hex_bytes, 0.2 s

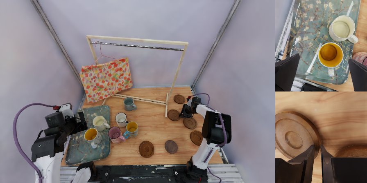R 352 851 457, -23 88 43, 91 35 -22, 13. L -366 592 264, -21 66 72, 96 0 29, 90. Camera 873, -2 75 66, 100 3 0

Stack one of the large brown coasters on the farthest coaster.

8F07876DC8028937ECFFF800800800800800800000
